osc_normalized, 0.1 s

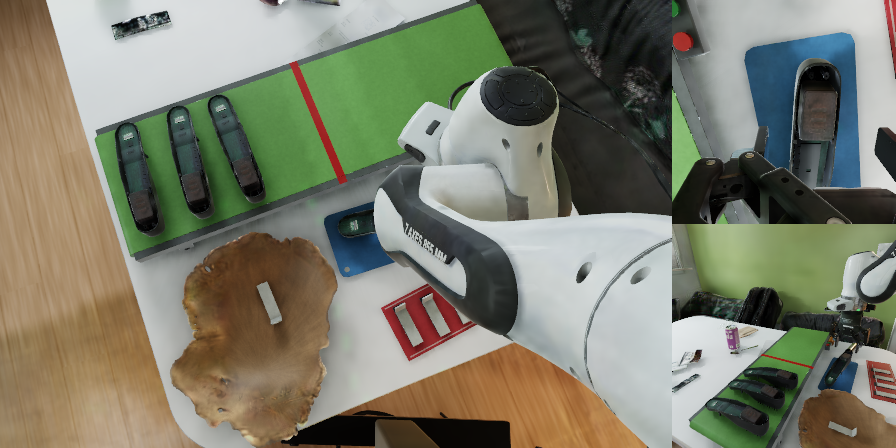R 527 20 95, -1 0 -100, -98 -19 1, 80. Camera 298 178 854, 24 0 -97, 5 -100 1

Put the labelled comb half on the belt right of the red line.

[0.001, -0.004, -0.051, 0.000, 0.000, 0.000, -0.81]
